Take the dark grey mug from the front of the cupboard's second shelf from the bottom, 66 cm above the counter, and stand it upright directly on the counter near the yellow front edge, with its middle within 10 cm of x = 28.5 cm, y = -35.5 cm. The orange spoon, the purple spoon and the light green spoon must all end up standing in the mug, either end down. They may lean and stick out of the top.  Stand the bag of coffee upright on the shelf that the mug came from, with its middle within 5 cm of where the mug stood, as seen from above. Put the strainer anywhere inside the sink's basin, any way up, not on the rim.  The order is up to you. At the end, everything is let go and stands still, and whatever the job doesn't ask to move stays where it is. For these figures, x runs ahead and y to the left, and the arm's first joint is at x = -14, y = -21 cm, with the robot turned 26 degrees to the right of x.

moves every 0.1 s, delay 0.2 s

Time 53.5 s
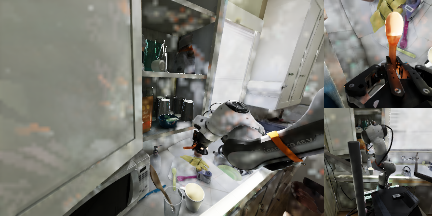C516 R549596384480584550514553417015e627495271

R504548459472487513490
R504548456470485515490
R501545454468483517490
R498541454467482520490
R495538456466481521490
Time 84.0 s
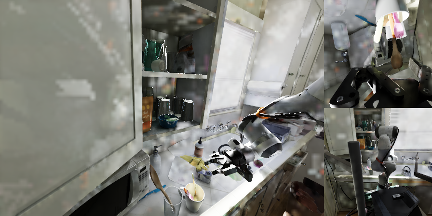C516 R563609365407534487508482402077e637494302

R508498488497499499500
R508498490497499498500
R507496493
R506495496
R504496499
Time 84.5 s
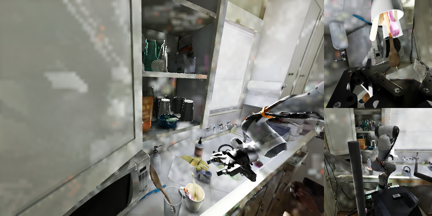C516 R564608363407535485508480402088e639493298

R502498500
hold
hold
R500502501
R500502501
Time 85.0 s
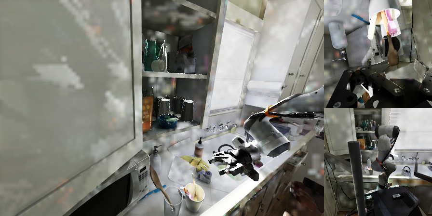C516 R566607362407535485508480402088e640493295

R500502501
R500502501
R500502501
R500502501
R500502501
R500502501
R500502501
R500502501
R500501501
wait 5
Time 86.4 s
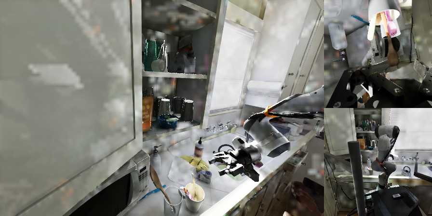C516 R566607362407535485508479402088e640493296

hold
hold
hold
hold
hold
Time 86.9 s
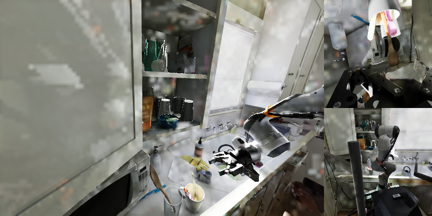C516 R566607362407535485508479402088e640493296

done
